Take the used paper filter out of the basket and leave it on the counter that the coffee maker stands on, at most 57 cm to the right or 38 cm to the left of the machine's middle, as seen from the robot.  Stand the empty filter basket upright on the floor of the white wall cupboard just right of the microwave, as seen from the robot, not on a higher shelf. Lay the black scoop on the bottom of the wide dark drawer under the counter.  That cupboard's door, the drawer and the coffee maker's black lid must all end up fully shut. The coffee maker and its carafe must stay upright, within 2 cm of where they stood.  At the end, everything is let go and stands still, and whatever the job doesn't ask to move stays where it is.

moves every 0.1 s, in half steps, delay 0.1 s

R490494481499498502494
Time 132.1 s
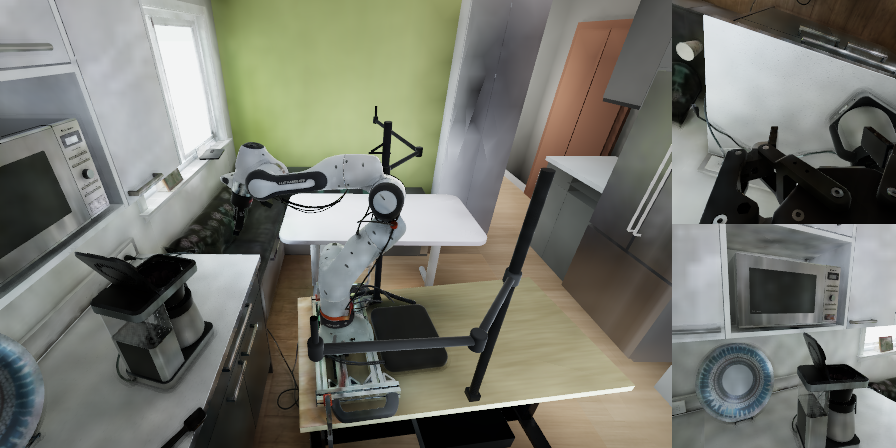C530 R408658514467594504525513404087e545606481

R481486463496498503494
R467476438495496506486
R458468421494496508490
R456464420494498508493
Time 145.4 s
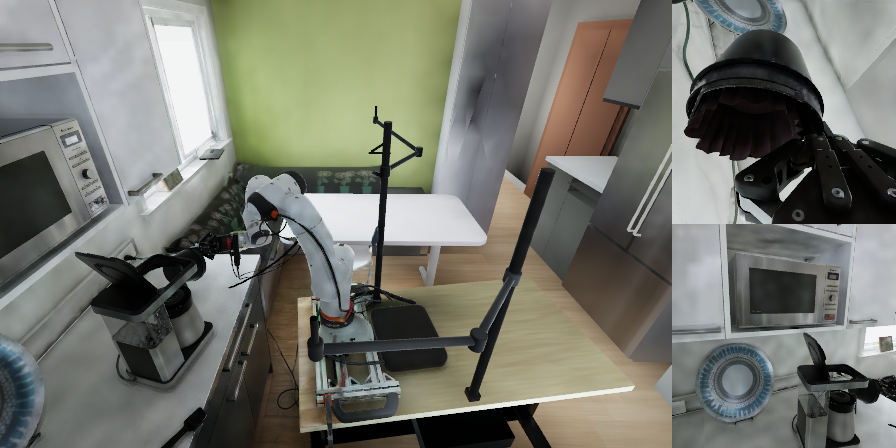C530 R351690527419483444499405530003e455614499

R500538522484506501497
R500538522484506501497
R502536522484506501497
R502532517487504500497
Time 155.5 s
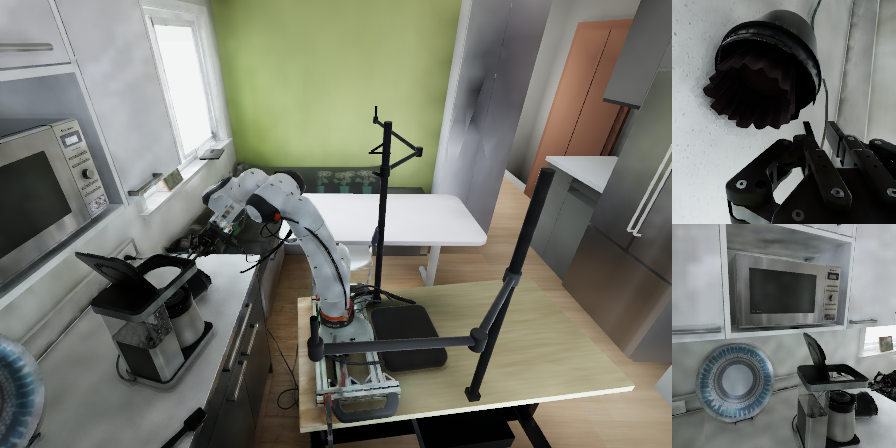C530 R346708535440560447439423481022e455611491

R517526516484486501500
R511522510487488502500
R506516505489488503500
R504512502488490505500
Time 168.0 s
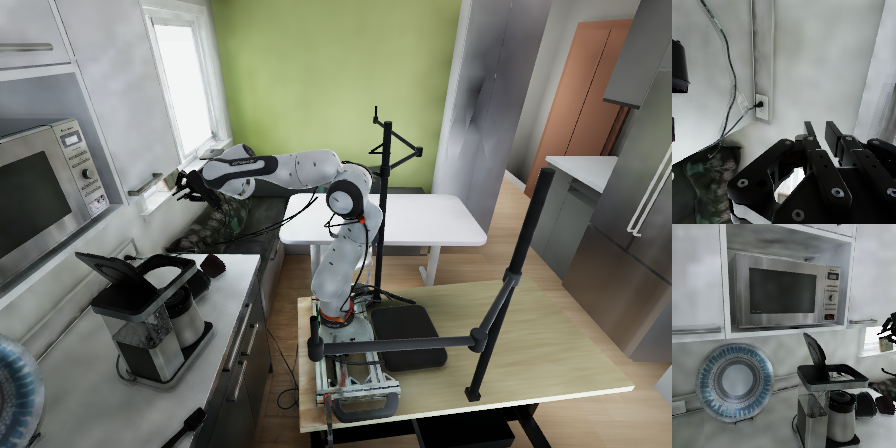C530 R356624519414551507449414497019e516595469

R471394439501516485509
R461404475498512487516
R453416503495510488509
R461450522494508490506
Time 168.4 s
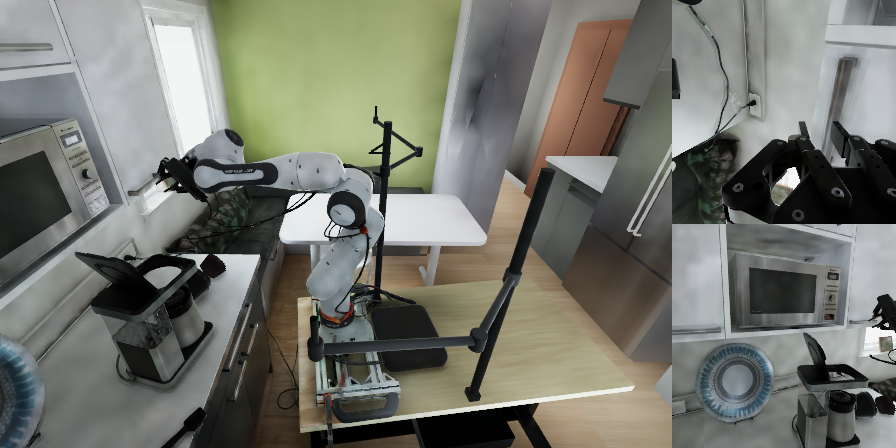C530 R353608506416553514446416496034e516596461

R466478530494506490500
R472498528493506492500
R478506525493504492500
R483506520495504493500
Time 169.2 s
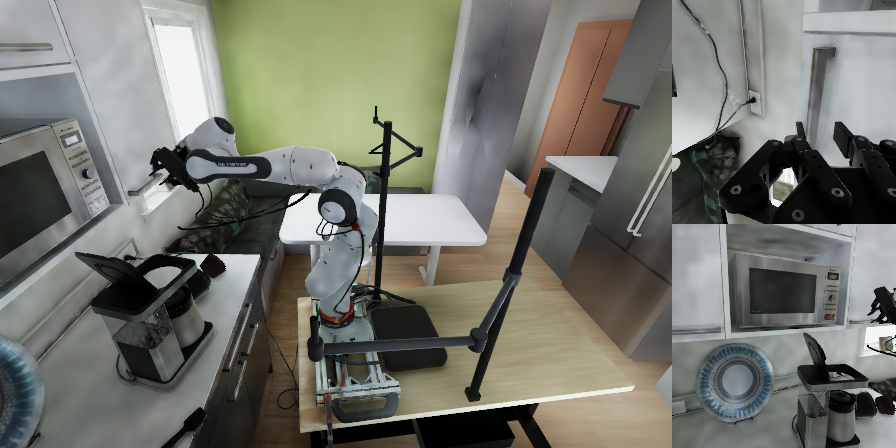C530 R349604509419556515443418500037e510595462

hold
hold
R504500497
R505502498
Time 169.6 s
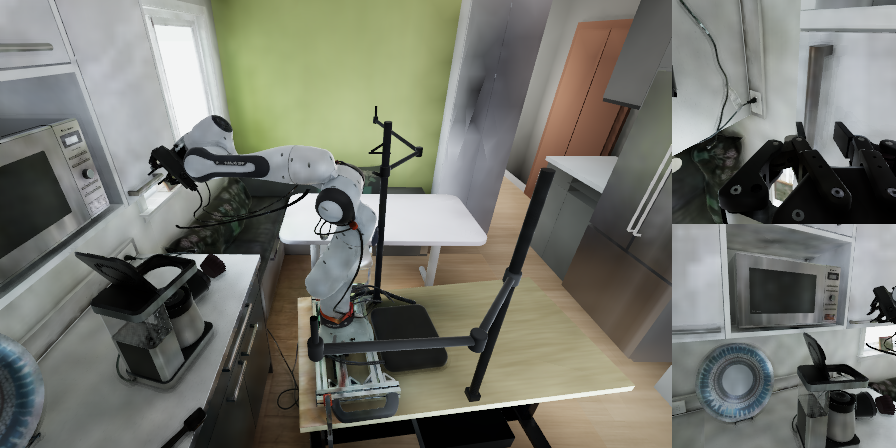C530 R348604509419557515443418501037e509595463

R504502500
R504502500
R504502500
R504502500
R504502500
R504502500
R504502500
R504502500
R504502500
R504502500
R504502500
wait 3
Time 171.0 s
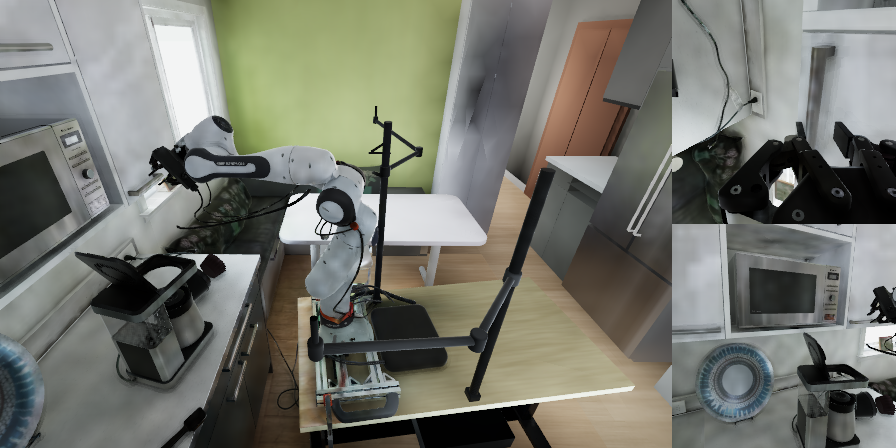C530 R349604509419557515443418501037e509595463

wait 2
R485508503
R475516505
R472518506
R463518505
R459516505
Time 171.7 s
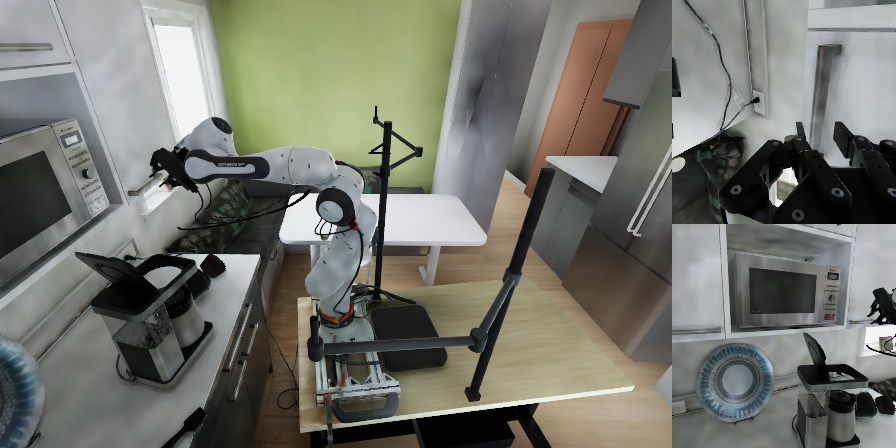C530 R348606510420558515442419501037e509595463

R460512504
R462510503
R462506503
R465502502
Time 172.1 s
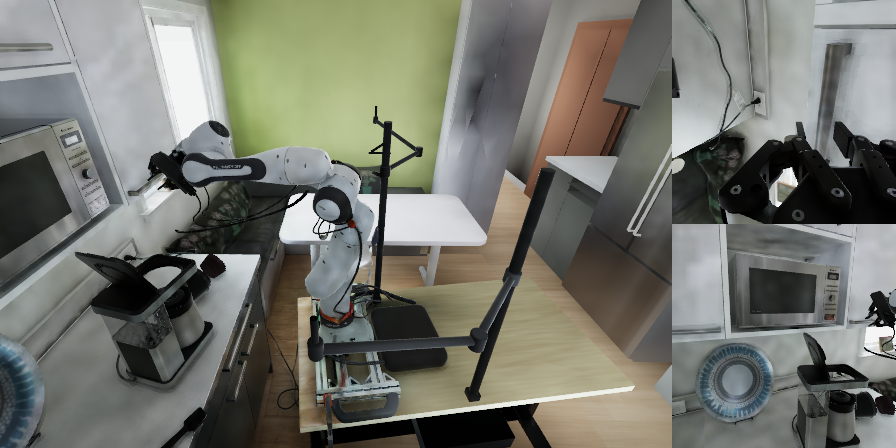C530 R345609510420558515441419501037e506594464

R465502502
R464500504
R464500504
R467498503
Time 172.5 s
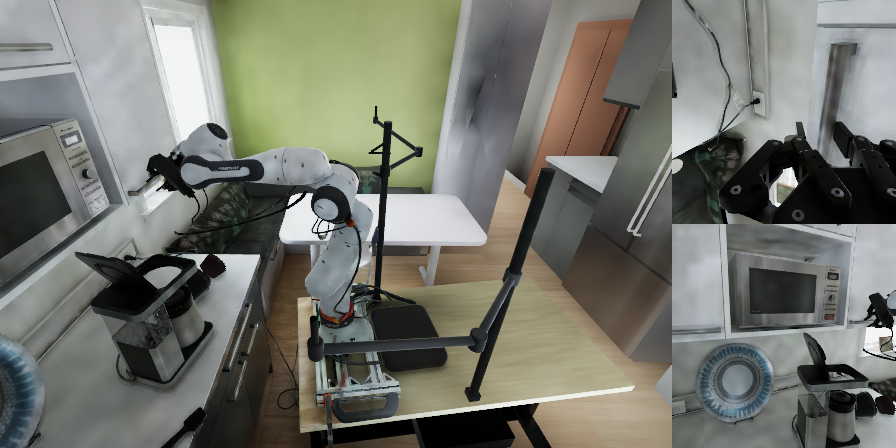C530 R344610511420558515441419500037e505594465

R470496502
R472494501
R474494502
R477492501498500504463
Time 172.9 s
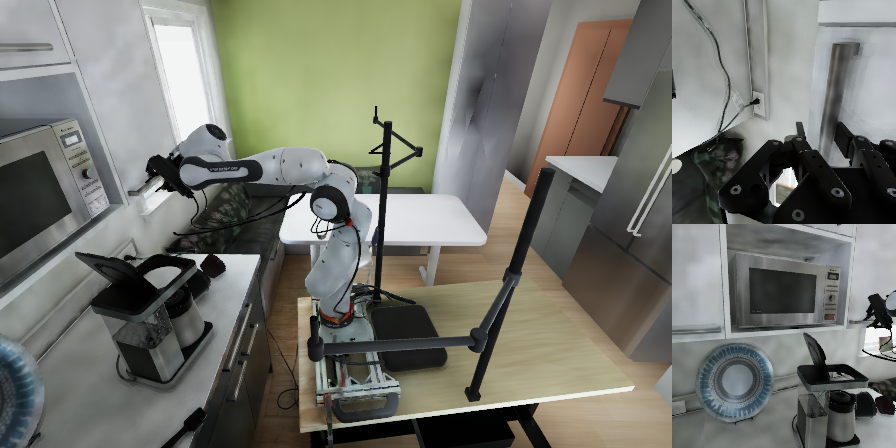C530 R343611511420558515441419500037e504594465

R478494502498500504463
R483494502499500502466
R490498502500500500476
R497504501500500500483
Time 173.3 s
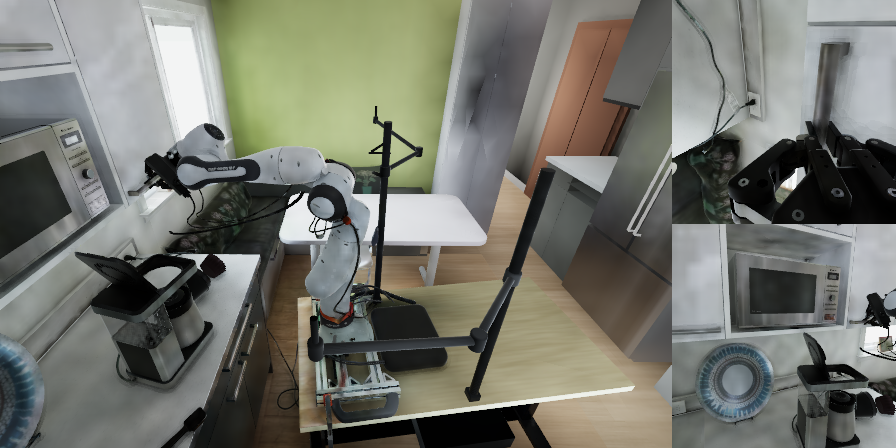C530 R340610511419556515443418500017e503594466

R497504501498500499483
R497504501498500499483
R497504501
R497504501
R497504501
R497504501
R497504501
R497504501
R497504501
R497504501
R497504501
R497504501
R497504501
R497504501
R520504504501494498490
R544504507504488497490
R574504514506480497490
R602504522509474496490
R610504524512474495490
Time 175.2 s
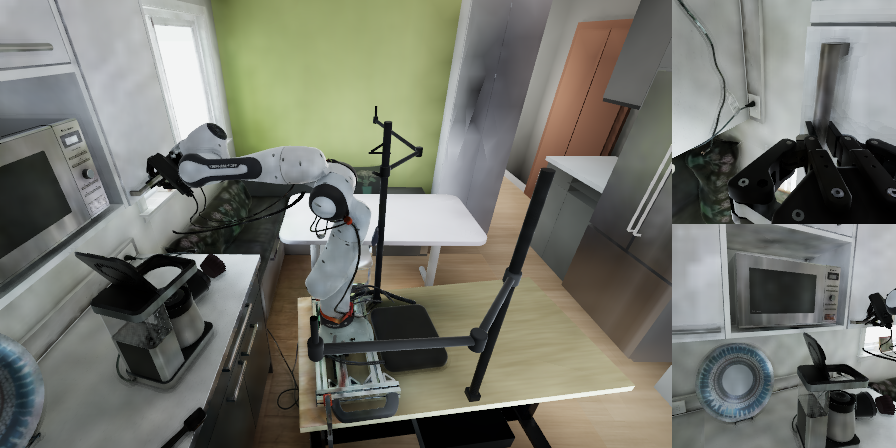C530 R343610511418557511443418498017e505594466

R618504533514472496490
R624504540515472497490
R613504539513474498490
R613504548513474500490
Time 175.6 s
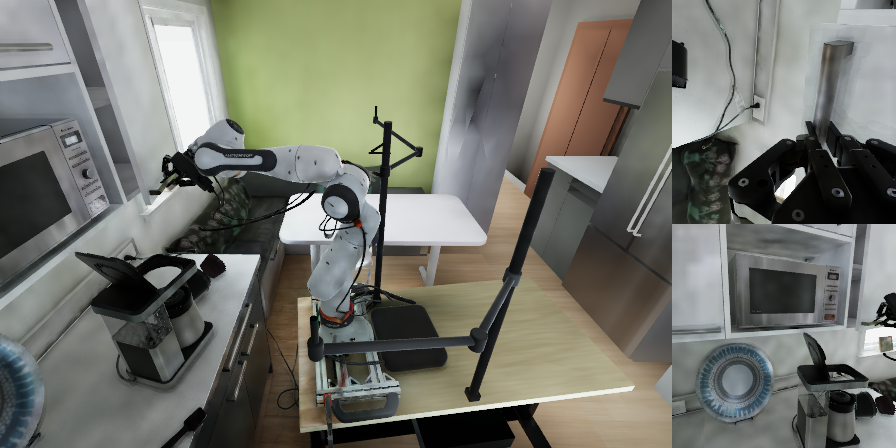C530 R355610514419558504442420487017e514595466

R610504553512472502490
R599504552512474504490
R596504558512472504490
R594504563512472504490
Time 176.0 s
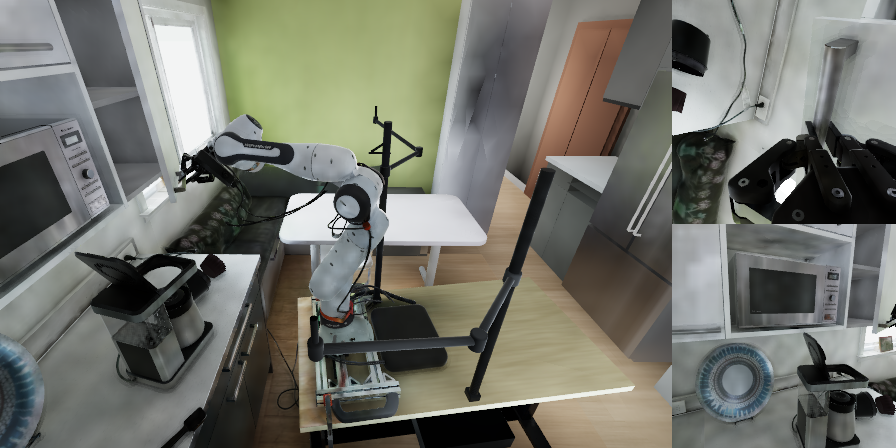C530 R368610519420559498443422475017e523597467

R584504560511474506490
R581504565510474507490
R576504570510472507490
R566504564507474508490
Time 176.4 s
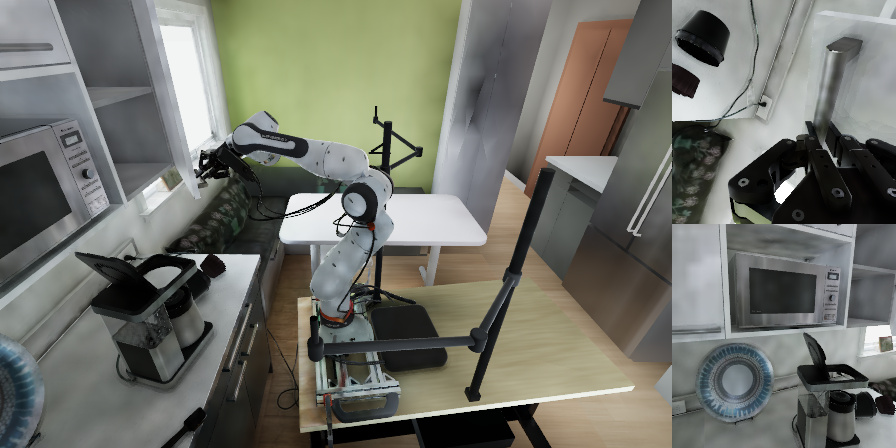C530 R380610527420560492446424464017e530598469

R564504568507472508490
R560504570509470509490
R551504563507472508490
R548504568507470508490
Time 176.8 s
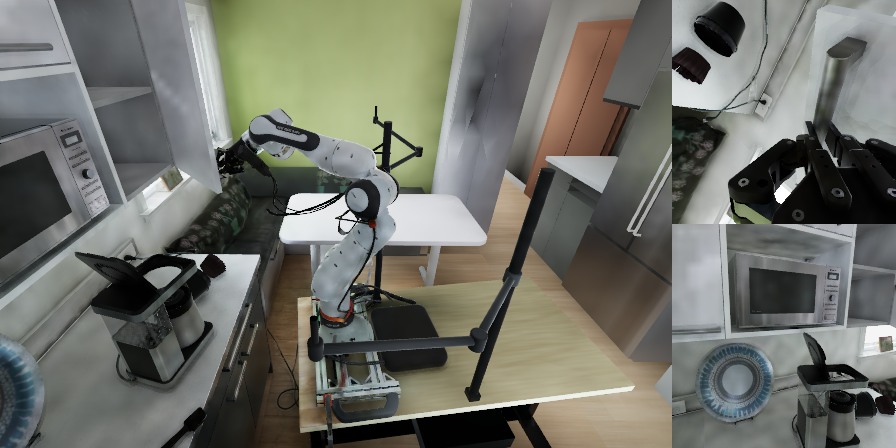C530 R390610537420559486452425454017e533599472

R544504571505470507490
R537504563503470506490
R534504565503470508490
R529504561503472508490
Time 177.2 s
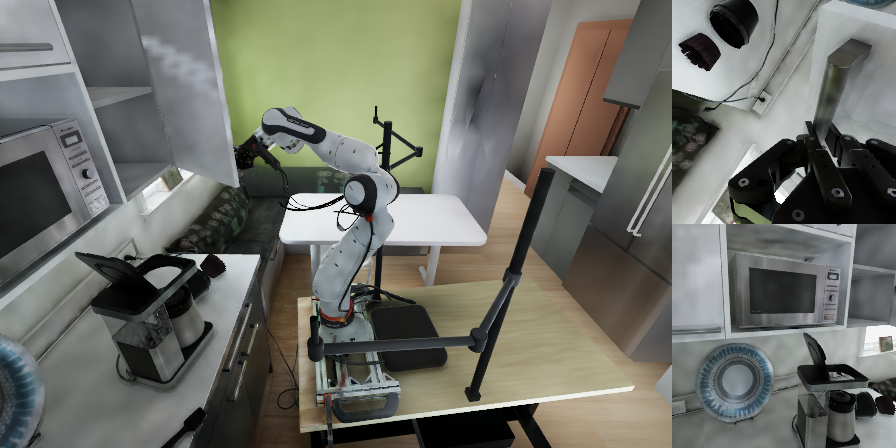C530 R398610548421558480460426446017e532599478

R523504555501474507490
R520504547501476507490
R513504532500480504490
R509504525500482504490
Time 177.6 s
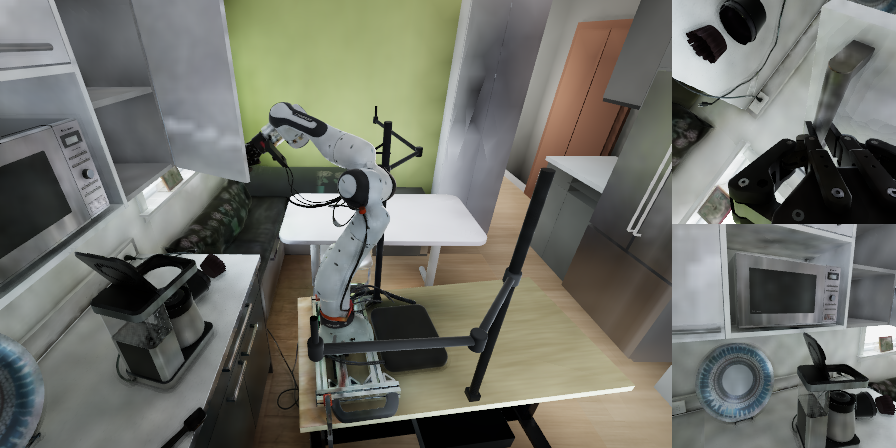C530 R402610557421556475467427440017e529598483

R508504520500484504490
R508504520499486506490
R508504520499486506490
R507504517499486506490
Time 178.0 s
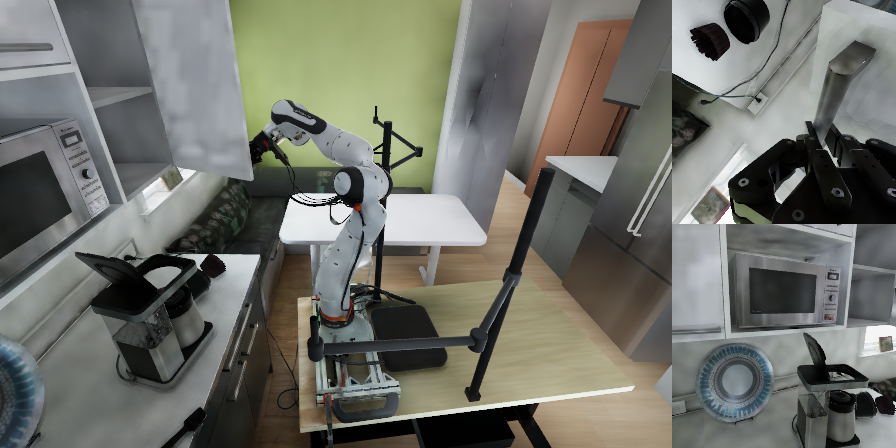C530 R403610560422556472470427438017e526598485

R507504517497486505490
R507504517497486505490
R507504513497488505490
R505504507498490504490
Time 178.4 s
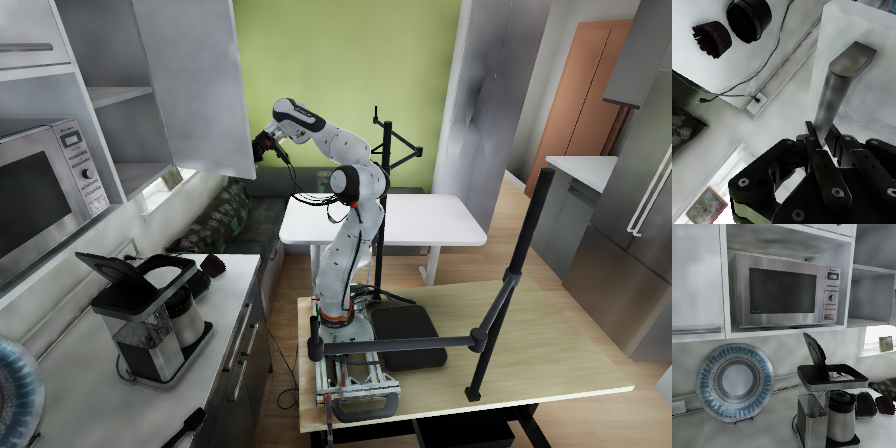C530 R404610563423556470472428437017e524597487

R504504502498492504490
R503504499498492504490
R503504499498492504490
R503504499498492504490
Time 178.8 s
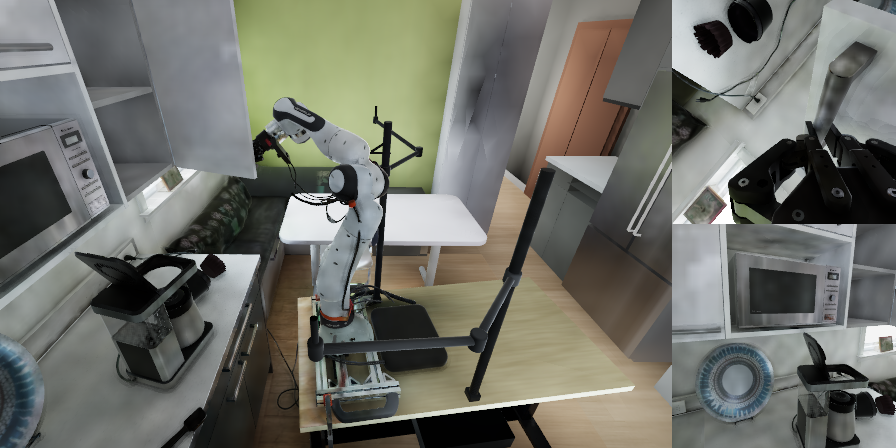C530 R404610564423556469473428436017e523597488

R501504498498494504490
R500504496498494504490
R501504494
R500504491
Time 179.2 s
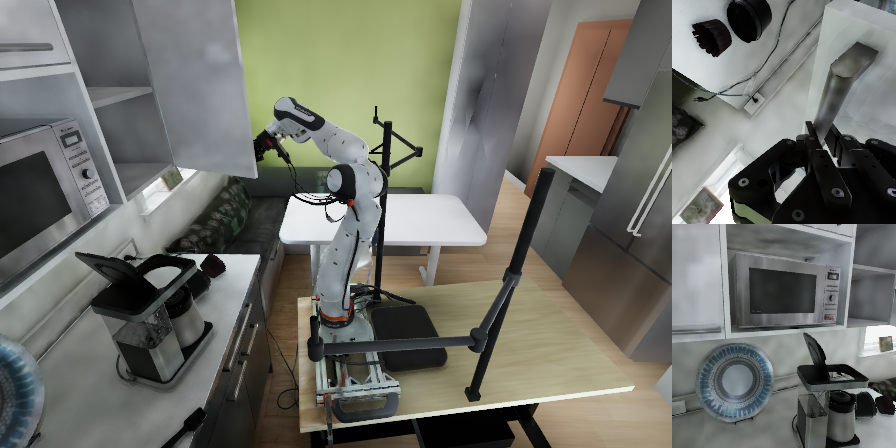C530 R404610565423555468475427436017e522597489

R500504491
R500504491
R500504491
R500504491
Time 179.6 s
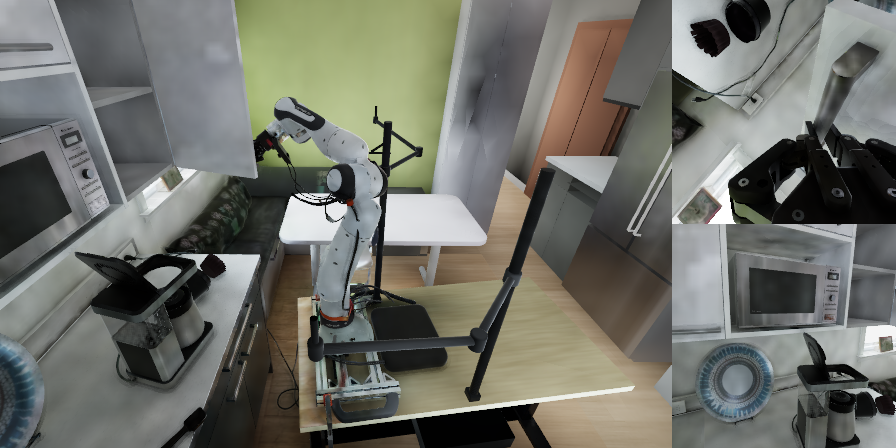C530 R404609564423554467476427436017e522597489

R501504494
R500504496
R502504496
R502504496
R502504496500500500522
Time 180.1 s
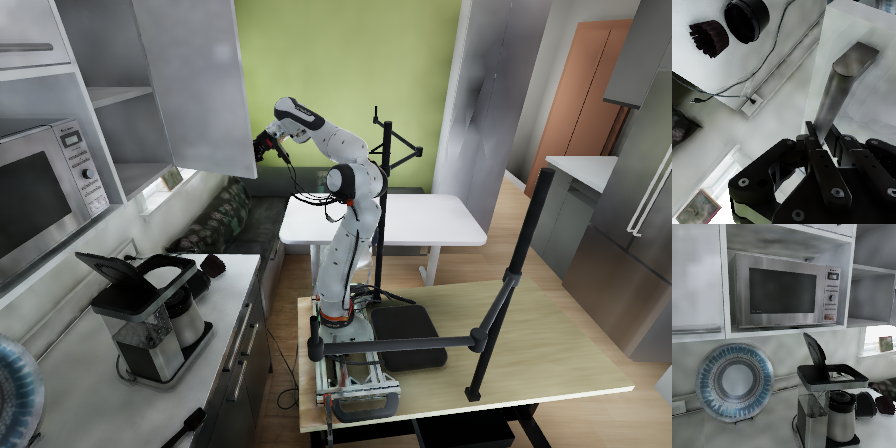C530 R404609564423554467476427436017e522597489

R502504496500500500522
R502504496500500500522
R501498503500502500513
R500492504502504501505
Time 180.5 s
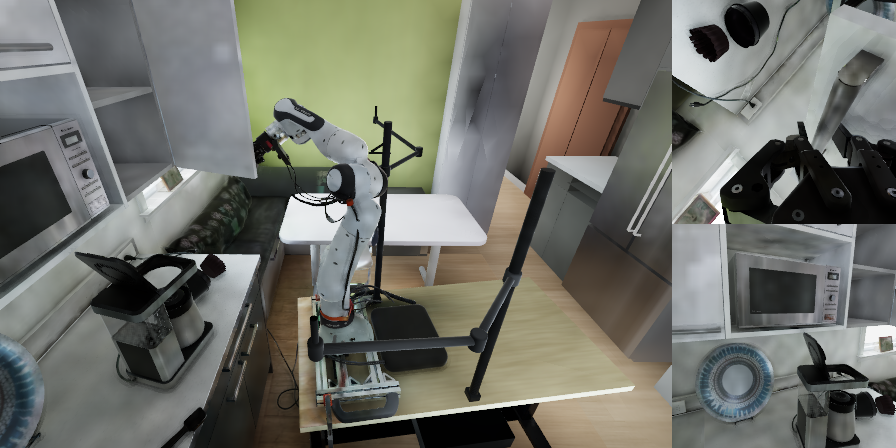C530 R404611563424555465477426436037e522597489

R500490504
R500490504
R500490504
R499492506
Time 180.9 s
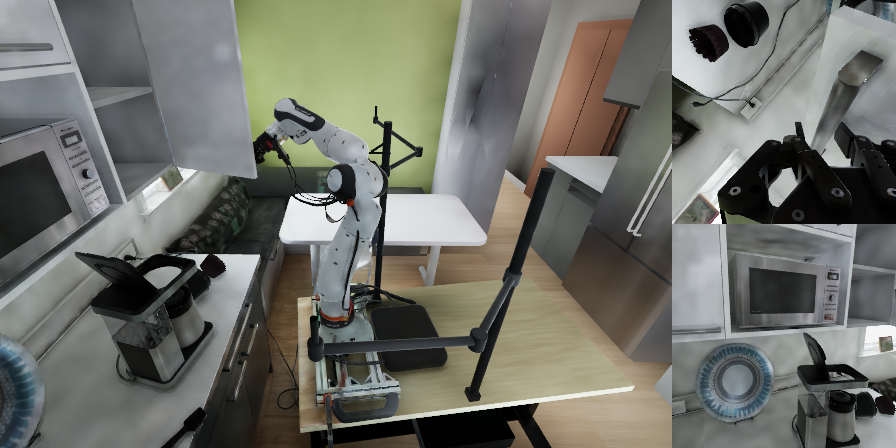C530 R405611563424554465477426436039e522597489

R497496505
R497500505
R496502503
R518490509
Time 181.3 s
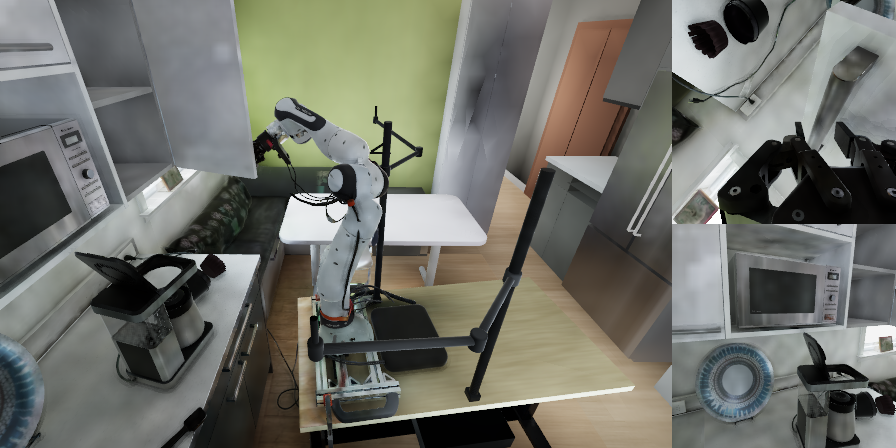C530 R404610563423554466477427436039e523597489

R536480517
R555498529495504497500
R567524531490504497500
R566542526488504496500
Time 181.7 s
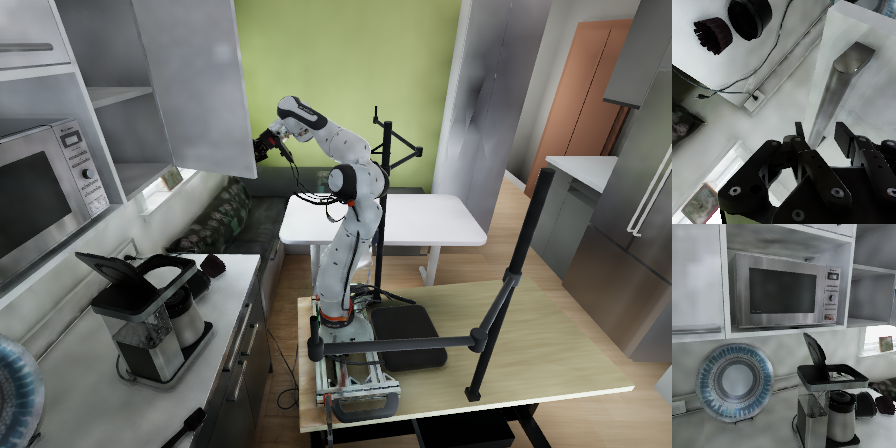C530 R408609567422554469475427436039e524597488

R556564518487504495500
R545580508487506495500
R540592505487506495500
R529572502490504497500
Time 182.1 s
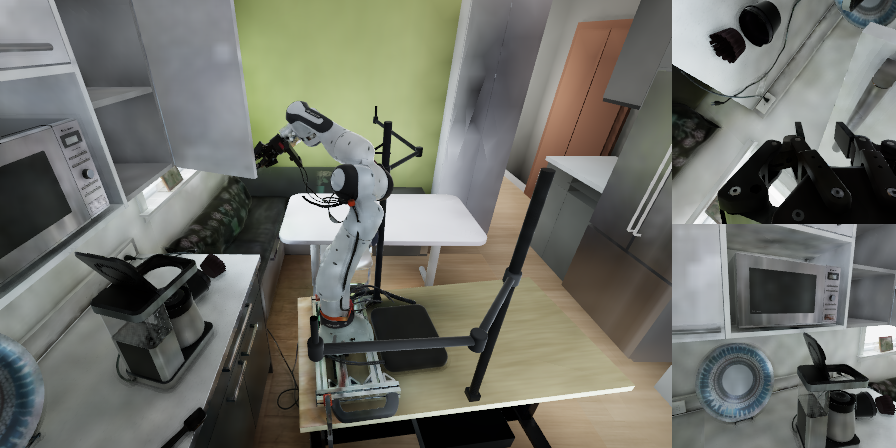C530 R416617572422555470469425442039e526598488

R515574492491512495500
R504580484492518494500
R500586475491522491500
R492590460489526487500
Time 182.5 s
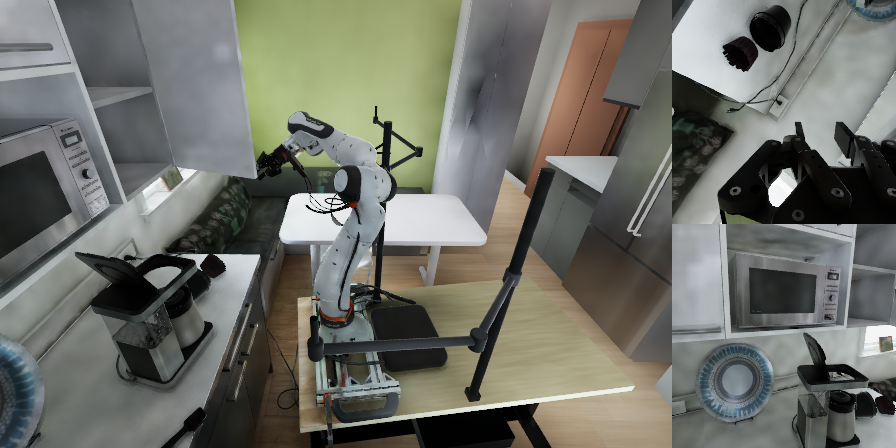C530 R418628573422557474462424448039e529598485

R488588451489530487500
R488576451489528487500
R488578446489530487500
R488580446488532485500
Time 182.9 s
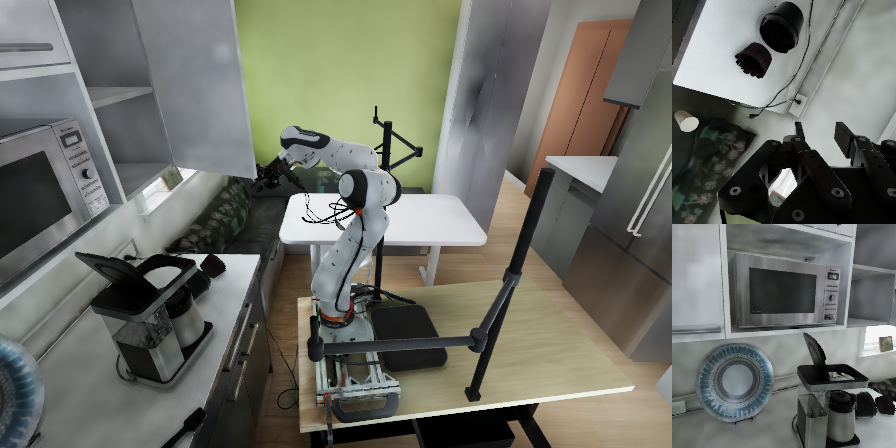C530 R415640568423562482450425457039e532599479

R490574450489530487500
R489578449490530485500
R490582450490532485500
R492576455490530485500
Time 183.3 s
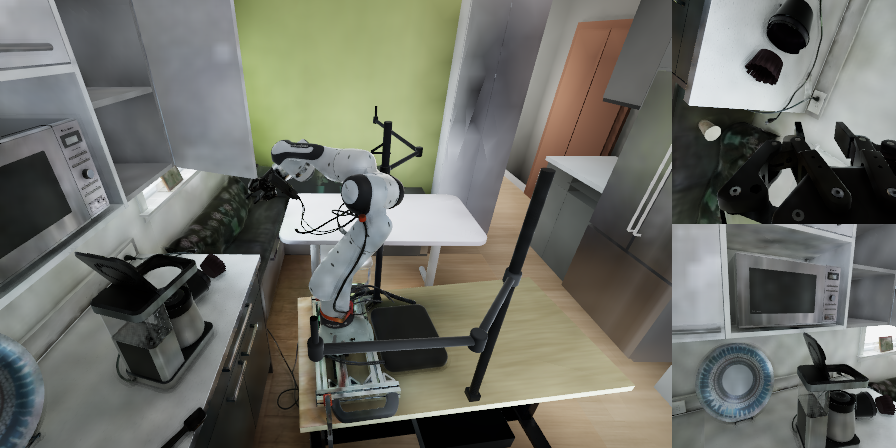C530 R411651561426567491438428469039e533599473

R491580452488532485500
R491582452488532485500
R493576458490530485500
R491578457490530485500
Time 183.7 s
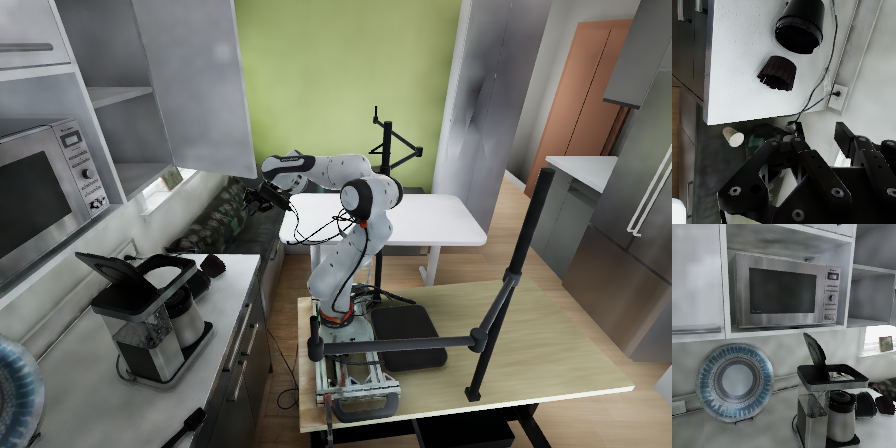C530 R408662555431572499429432483039e531599468

R488580458490532485500
R486580459488532485500
R475582462489528487500
R465584468488526489500
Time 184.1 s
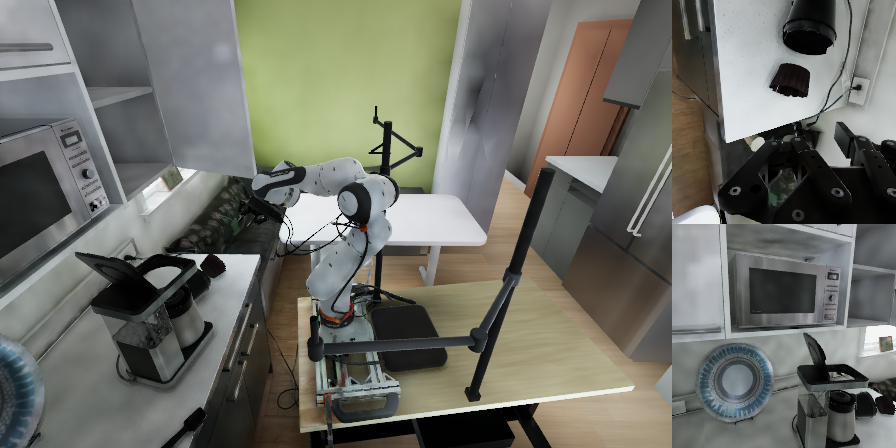C530 R404672548436577505423436497039e528598465

R457586470486524493500
R465566481488518496500
R451562481487514500495
R440558480486510504495
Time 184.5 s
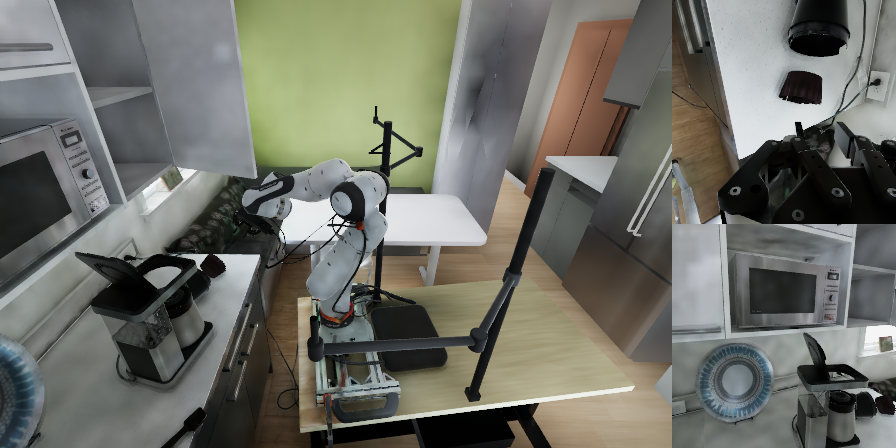C530 R399683544440580509420440507039e522596467

R428562478485510508500
R440550484487506507500
R435550491489502508500
R425546497492498511500
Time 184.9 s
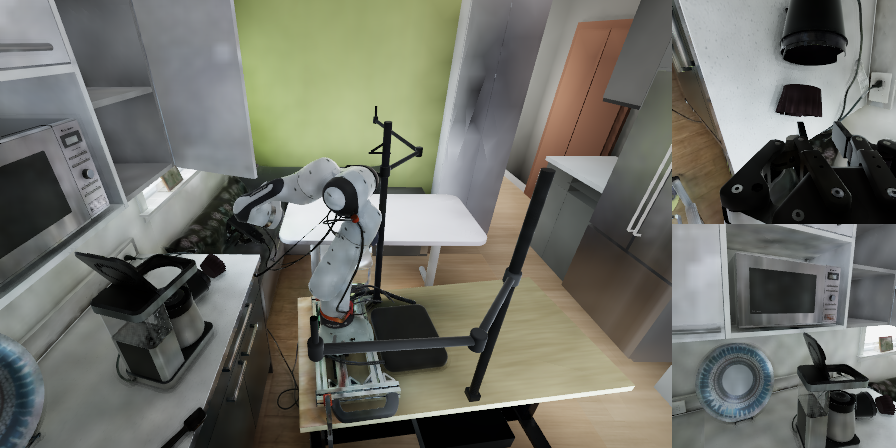C530 R391690539438578507423438514034e515595472

R413546497490496515500
R428538503493496512500
R422538506495494513492
R417538508496492516492
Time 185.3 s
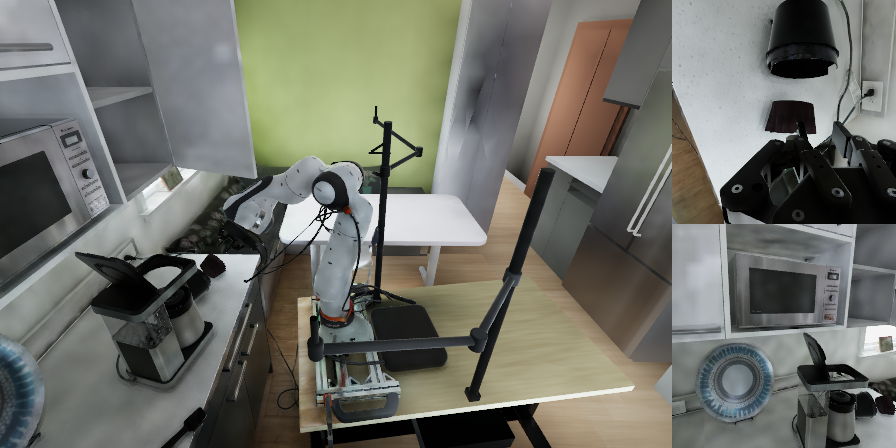C530 R381695537433574503427433516033e506594479

R404538506494490520495
R419532507495490513500
R415532507496490516500
R416528505495490518500
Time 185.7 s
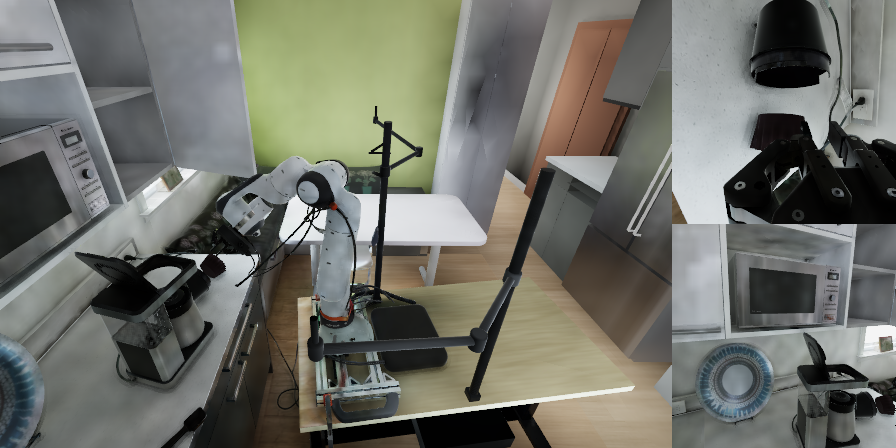C530 R371700536428569499432429515026e494595482

R418526502494490520500
R426524504496490516500
R436520505497492514500
R445514505498494512494
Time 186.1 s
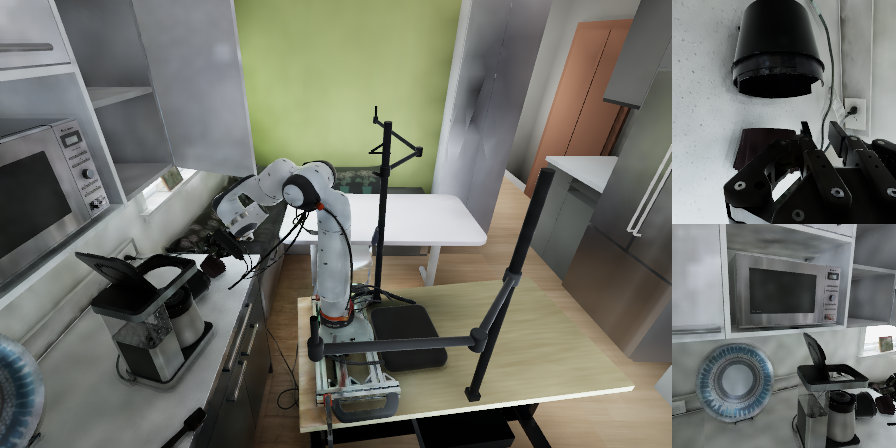C530 R362704535424564494436425515026e484596483

R452510504498494512494
R459508505498494512500
R463506505498496512500
R465506506498496512500
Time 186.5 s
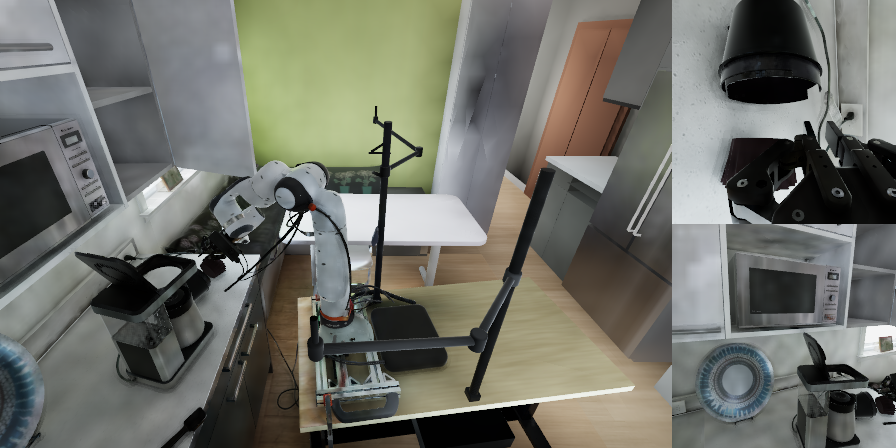C530 R357706535422562492438423514020e478598484

R468504506499496511500
R468504506499496511500
R472502506497496510500
R478500507498498508500
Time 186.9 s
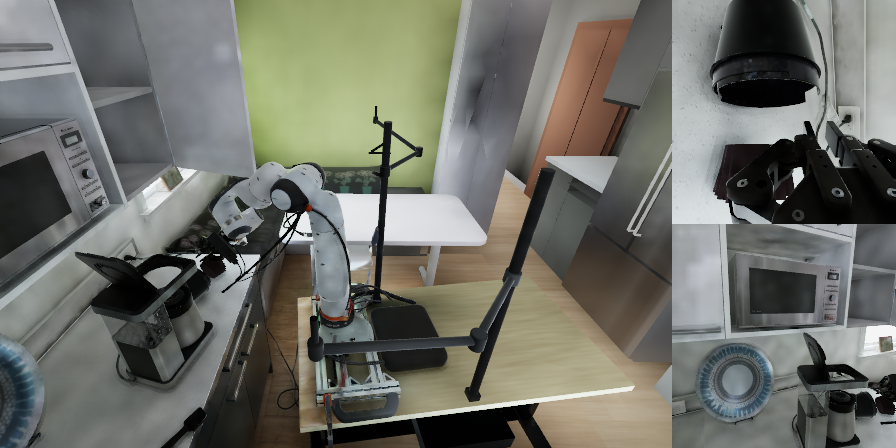C530 R354707534420560491439422514020e476599484

R483498507498498508500
R486496509498498508500
R487496507498498508500
R487496507501498507500
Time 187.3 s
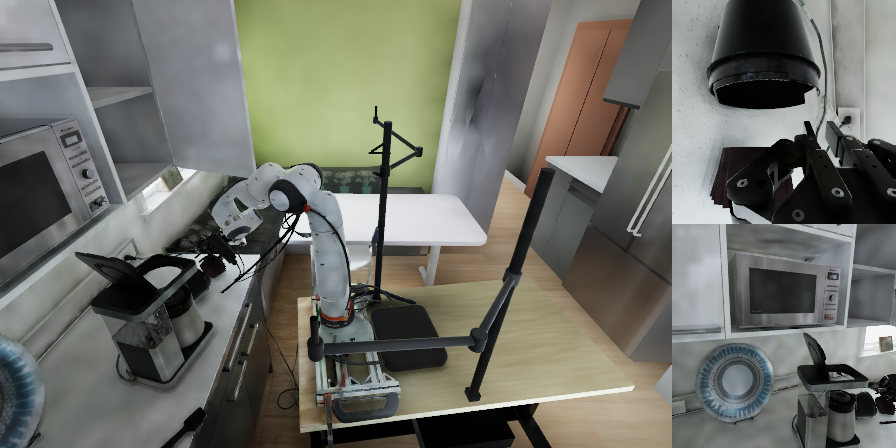C530 R353708534420559490440421514020e474600484

R490498506
R494500503
R496500500
hold
